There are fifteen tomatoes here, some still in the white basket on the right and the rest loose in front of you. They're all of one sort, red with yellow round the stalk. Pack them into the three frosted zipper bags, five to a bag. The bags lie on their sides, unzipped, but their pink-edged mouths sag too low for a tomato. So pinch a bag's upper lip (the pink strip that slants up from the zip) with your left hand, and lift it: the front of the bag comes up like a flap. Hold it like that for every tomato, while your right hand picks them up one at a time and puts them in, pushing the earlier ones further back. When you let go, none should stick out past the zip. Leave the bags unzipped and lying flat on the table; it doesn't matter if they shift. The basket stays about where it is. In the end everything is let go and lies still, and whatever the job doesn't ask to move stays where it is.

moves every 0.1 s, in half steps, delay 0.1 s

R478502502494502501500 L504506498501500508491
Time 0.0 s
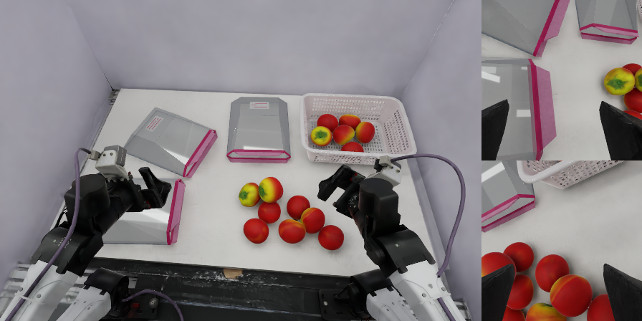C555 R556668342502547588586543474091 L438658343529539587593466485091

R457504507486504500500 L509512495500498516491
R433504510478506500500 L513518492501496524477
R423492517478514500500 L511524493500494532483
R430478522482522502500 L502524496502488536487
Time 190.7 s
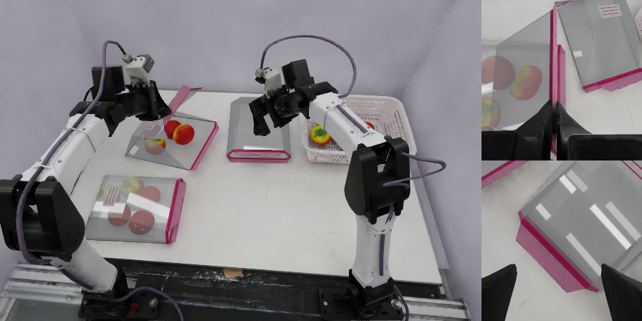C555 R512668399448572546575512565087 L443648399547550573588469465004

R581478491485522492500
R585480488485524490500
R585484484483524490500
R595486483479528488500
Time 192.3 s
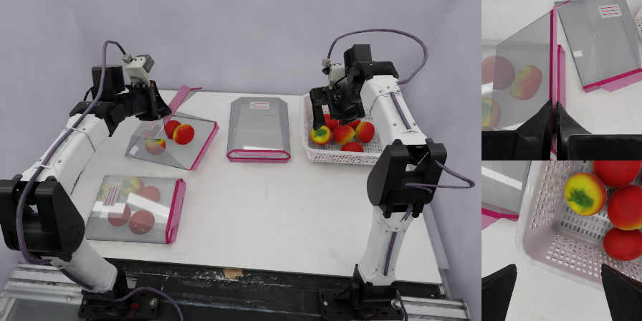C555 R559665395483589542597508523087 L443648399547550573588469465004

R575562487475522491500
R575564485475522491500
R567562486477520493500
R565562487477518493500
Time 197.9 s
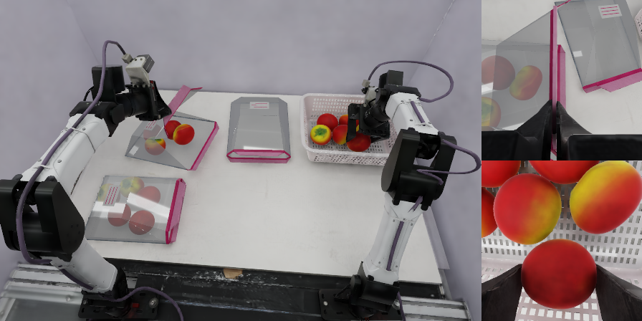C555 R589686400494591541599509495071 L443648399547550573588469465004

R480364482515470508490
R482410480509476507490
R486446481505484507490
R486468485503488506490
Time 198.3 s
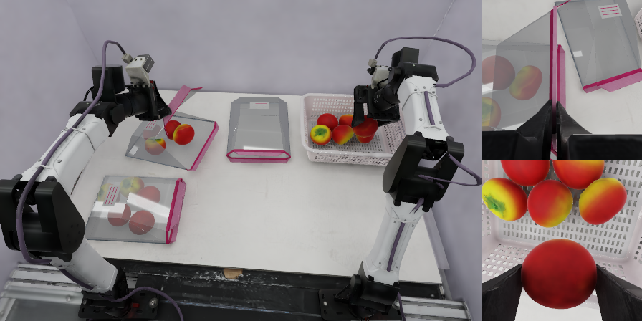C555 R588670400489589545599510505071 L443648399547550573588469465004

R487476491504490504490
R490474499508492503490
R492474503510492503490
R492474503510494503490
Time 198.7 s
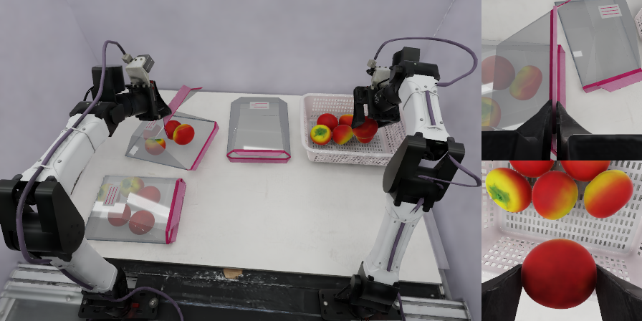C555 R587669398486589543599512507071 L443648399547550573588469465004

R496476502508496501490
R498480502508498499490
R500490502
hold
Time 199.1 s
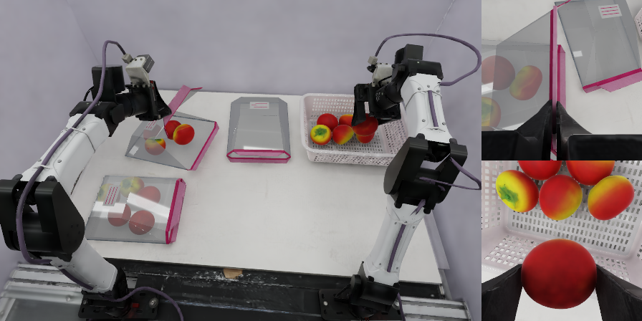C555 R586666398484588546599513510071 L443648399547550573588469465004

R502508504
R502514504
R500514502
R500512500
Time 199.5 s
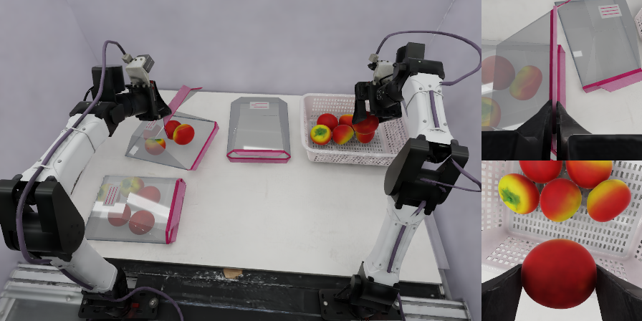C555 R586664398485587547599512510071 L443648399547550573588469465004

R500510500
R500508500
R502508500
R500508500
R500506500
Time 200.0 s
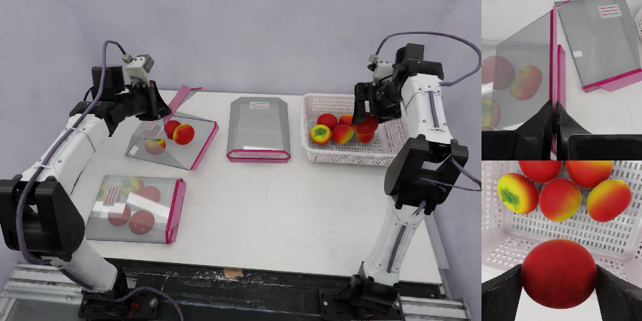C555 R586665398484587547599512510071 L443648399547550573588469465004

R500506500
R502504500
R478502499500494502490
R453498497504488504490
R425494494509482505490
R403478495515476506490
R385454499523472507490
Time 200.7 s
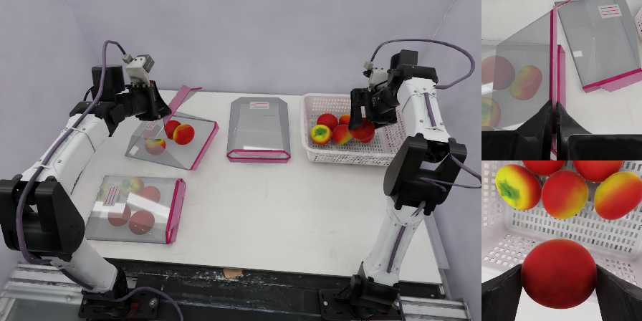C555 R583670397482588543598514512071 L443648399547550573588469465004

R412444506525478507490
R416450506525480507490
R416462504523480509490
R401472499521476510490
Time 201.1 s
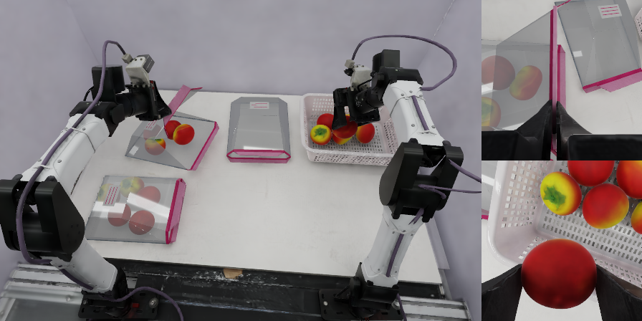C555 R570666396476584548596514524071 L443648399547550573588469465004

R409470500517478510490
R408466504521478510490
R408466504521478510490
R399470497521476512490
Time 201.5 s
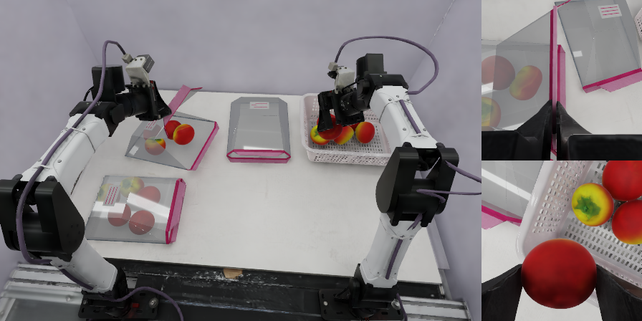C555 R558667395468581549593515534071 L443648399547550573588469465004

R409468498519480510490
R407468500519480512490
R409470500521480512490
R397472500522476514490
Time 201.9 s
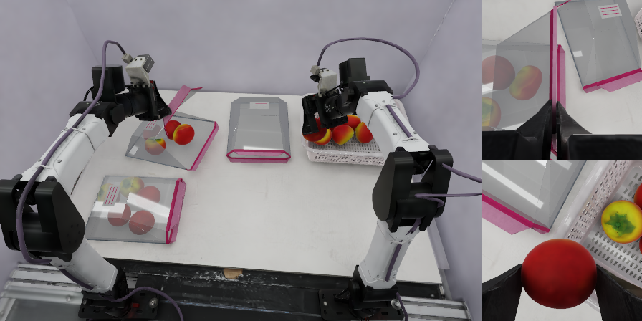C555 R546667395461578550588515544071 L443648399547550573588469465004

R411472498519480512490
R409472500519478512490
R407474500522480514490
R397478496522476514490
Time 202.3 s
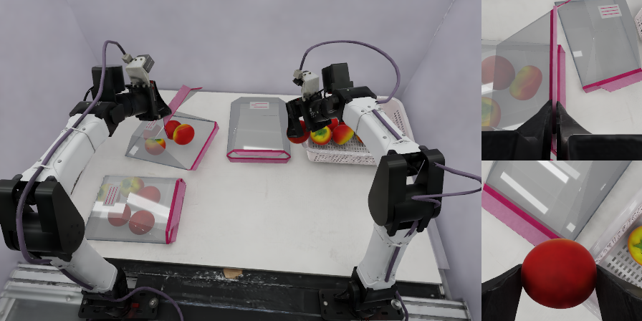C555 R535668394455574550584515553071 L443648399547550573588469465004

R411476496519480512490
R409474498522478514490
R409476500522480514490
R399482497522476514490
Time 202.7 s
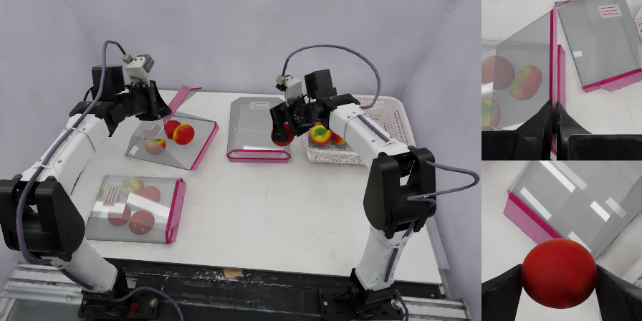C555 R522670393447570549577514562071 L443648399547550573588469465004

R411478496520480514490
R407484498520478514490
R409494500518478514490
R399502497518476514490
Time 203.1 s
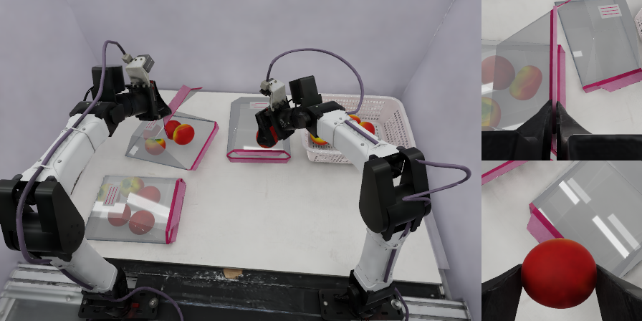C555 R512670392441565548571512570071 L443648399547550573588469465004

R411506498514478513490
R409520496511478511490
R409528498511478511490
R399530497515476510490
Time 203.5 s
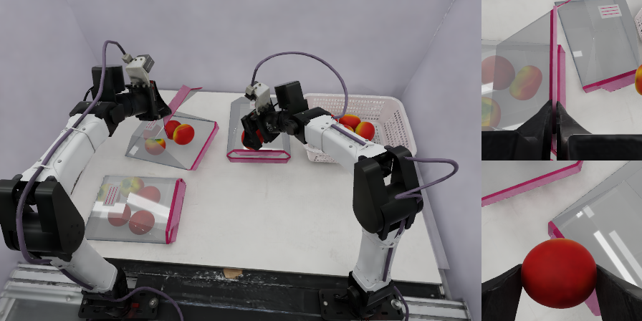C555 R499670391434558547563509577071 L443648399547550573588469465004

R413524494513478509490
R411524494513478509490
R411520496515478510490
R401526497517474512490
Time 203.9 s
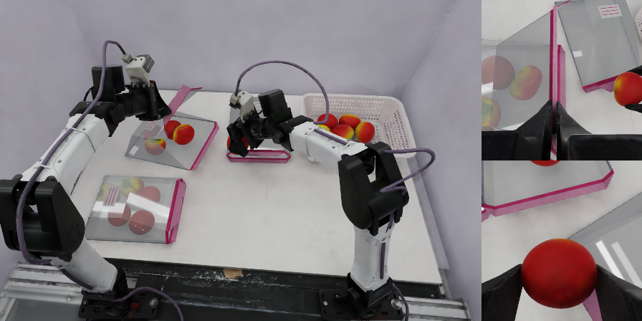C555 R488675390428555543556508583071 L443648399547550573588469465004

R415522496515478510490
R411518500515478512490
R408508508520480514490
R403506513520480516490
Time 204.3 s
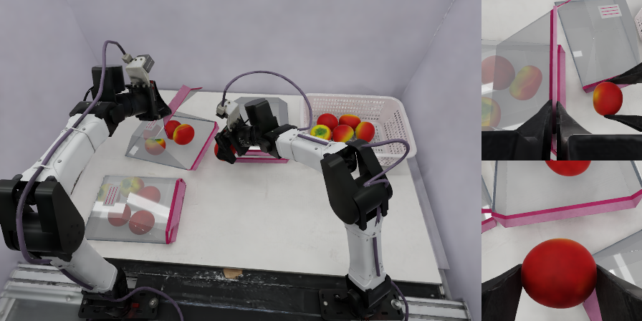C555 R478682388424552538548507587071 L443648399547550573588469465004

R389502519522482520490
R384492525523484526490
R404478527523488526490
R405474533521492528490
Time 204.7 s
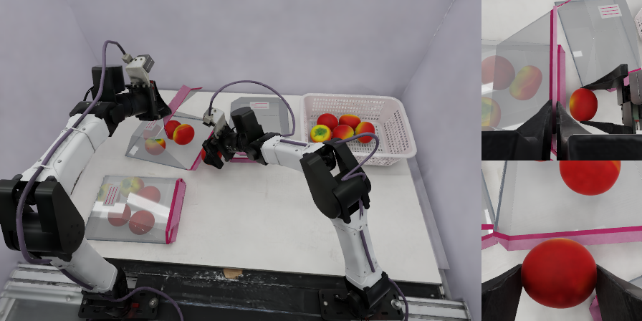C555 R466688390419546536542504591071 L443648399547550573588469465004

R405474535520494530490
R392476542520496534490
R382480540522496536490 L508496497
R385482535520496534490 L521490492499506492497
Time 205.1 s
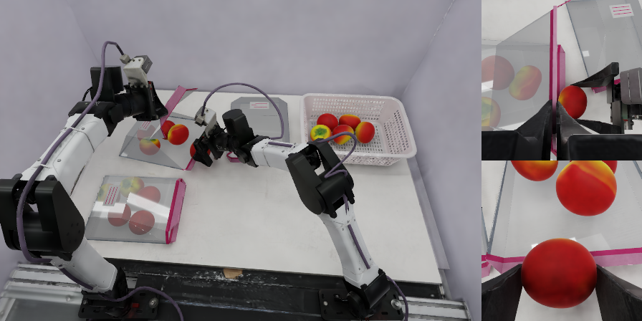C555 R457690394415538537541503591071 L440649400543551575590472467004

R394482528520496532490 L533486488498510486497
R408476523519498528490 L541482485500514484496
R417470517519498526490 L541482485500514484495
R425468513517498524490 L541482485500514484494
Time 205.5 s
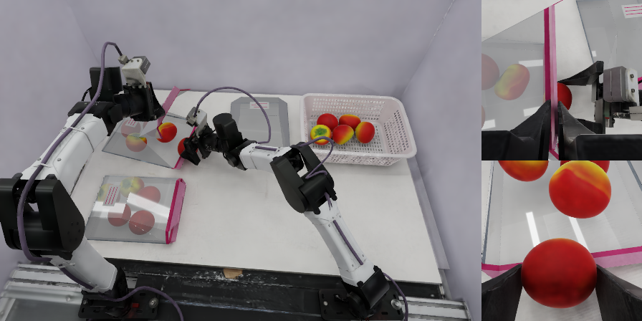C555 R446693399411528537540504592071 L437651401538553576592475471007

R433468510517498522490 L539482486500514486493
R436468505516498518490 L539484486500514486492
R440468503516498514490 L539484486500514486492
R444468500515498512490 L539484486499514488492
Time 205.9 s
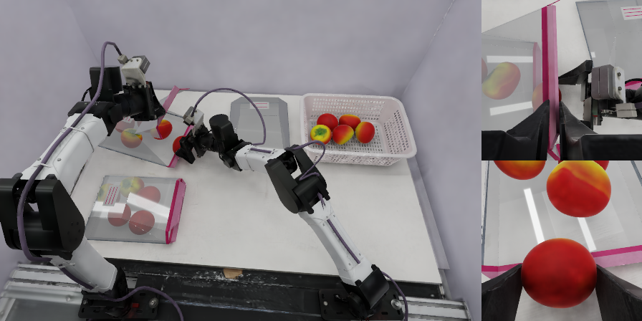C555 R441693402410522538540505592071 L437650401538552576592475471009

R447468496513498511490 L538486484499514488491
R453470491513498511490 L538488484499516488491
R458470489511498511490 L538488484499516488491
R462470488511498509490 L538488484499516488491
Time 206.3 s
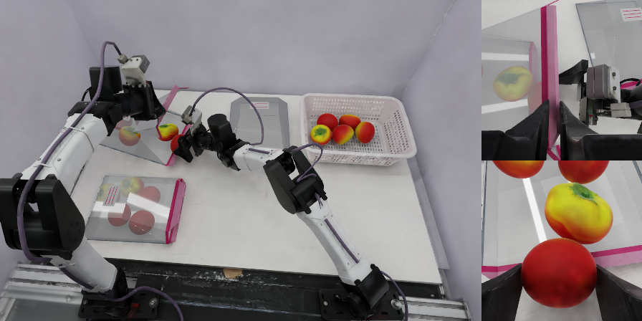C555 R440693403410521538540504592071 L437650402538552577592475471010

R466468486511498509520 L538486484499516488491
R472468483511498509520 L538488484499516488491
R472468483511498509519 L538488484499516488491
R476476485509498507500 L515490490502510498492
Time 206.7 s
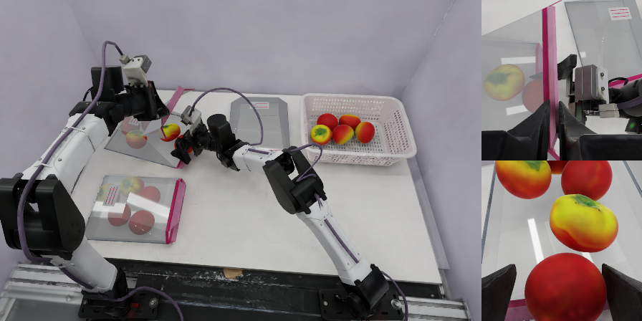C555 R439692403409519538539503592088 L440650401543551575590469469009

R483476488507498507500 L475496507505496507500
R478474486507496505500 L461502514505490511500
R480474486507498505500 L461504514505490511500
R480476486507498505500 L463504514506490513496
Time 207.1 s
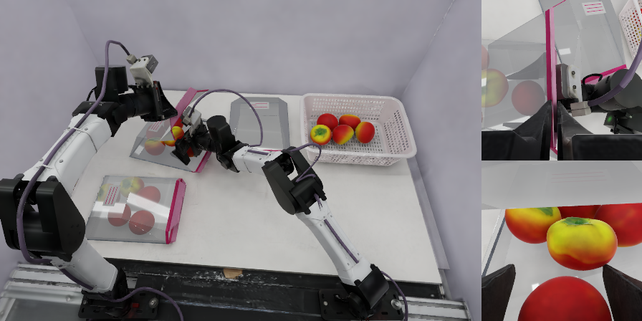C555 R439692403410518539540502592090 L447648398553549570585463462005

R480476486505498506500 L469504514503490512496
R485478490504498504500 L471506513503490512496
R489482491 L473506513503490510496
R491484493 L477508513501490508496
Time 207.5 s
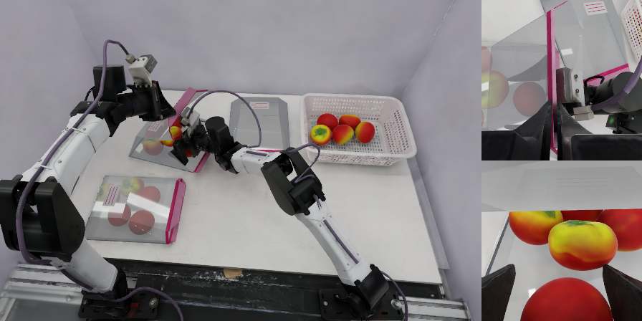C555 R437691402410516540540501592090 L446647398552548570585465461005

R493486493 L479508512501490508496
R495488494 L483508512501490506496
R495490494 L487508510498492504497
R497490494 L491508507498494502497
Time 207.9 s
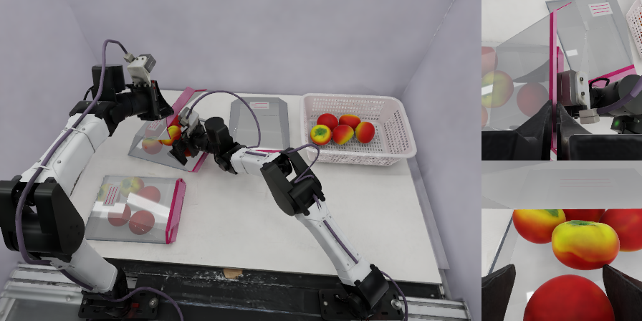C555 R437691402410515540540501591089 L444647398550549572587468461004

R498492496 L494508505
R498494496 L494510503
R498496496 L496510502
R498496496 L496510502
R498496496 L496510502
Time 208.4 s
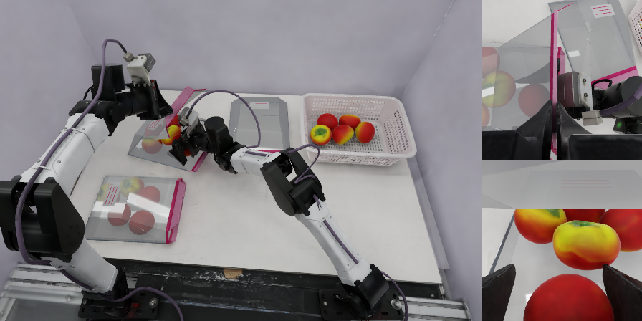C555 R437690402410515540540500592089 L444647399549549572587469462004

R498496496 L496510502
R498496496 L496510502
R498496498 L496510502
R498496498 L496510502
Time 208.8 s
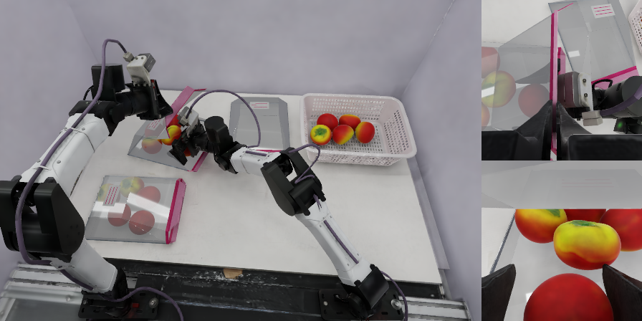C555 R437690402410516540540501592089 L444647399549549572587469462004

R498496498 L496510502
R498496498 L496510502
R498496498 L498510502
R498496498 L498510502
L498508502
L498508500
L498508500
L498508500
L498508500
R519488492497498494500 L498508500
R538478484494498487500 L500508500
R561468473492500479500 L500508500
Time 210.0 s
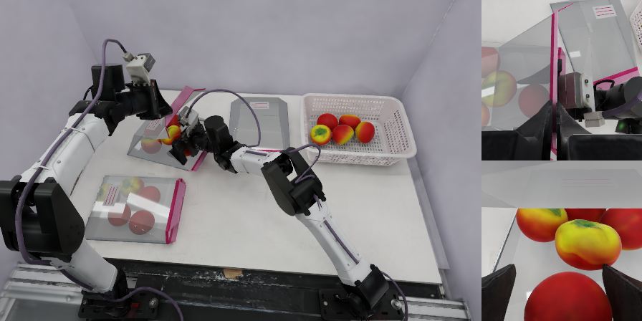C555 R437690402409516539540501592089 L444647399548549573587469463004

R581466469489500473500 L502508498
R589474470488500469500 L503508494
R575506485489504473500 L507506489496506498497
R593538502488510467500 L510504483496508498497
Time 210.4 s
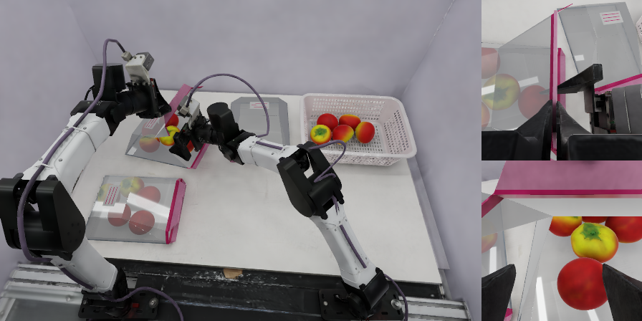C555 R443673393408522533534501594089 L442647401545548575589470466004

R610566510483516460500 L512504481494508499497
R628574510481518454500 L510504481494508499497
R617560519485518459500 L510504483494506499497
R624542530492520465500 L508504483496506498497
